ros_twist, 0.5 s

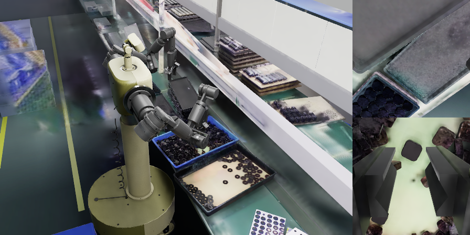R 376 -134 63, 1 0 -100, -94 -35 -1, 23. L 403 410 205, -1 -3 -100, -69 -72 3, 78. Camera -334 -1516 1267, 31 77 -56, 93 -37 0

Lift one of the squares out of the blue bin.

right_twist: {linear: {x: 0.002, y: 0.001, z: -0.008}, angular: {x: 0.01, y: 0.01, z: -0.87}}
right_gripper: {position: 0.025}
left_twist: {linear: {x: 0.000, y: 0.000, z: 0.000}, angular: {x: 0.00, y: 0.00, z: 0.00}}
left_gripper: {position: 0.078}
